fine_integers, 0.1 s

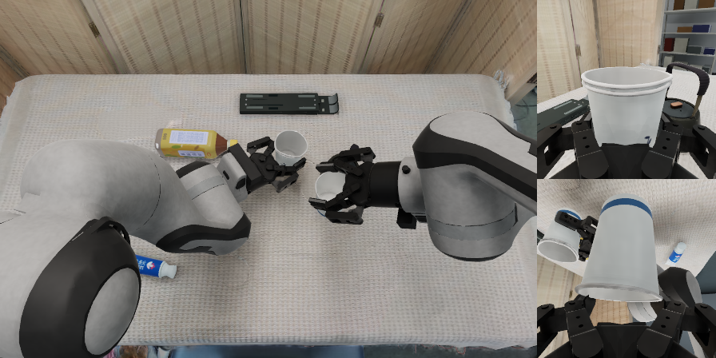R 440 -141 241, 28 77 -57, -94 34 0, 62. L 588 -115 91, 49 -86 -16, -87 -50 0, 58. Camera 197 -29 856, 39 -3 -92, -7 -100 0
44002,-14057,24139,-12953,18544,6810,6164,58809,-11489,9136,17239,-9982,14724,5770

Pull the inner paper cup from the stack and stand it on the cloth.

44111,-13756,19538,-13161,18205,6754,6200,58808,-11485,9129,17231,-9988,14730,5726
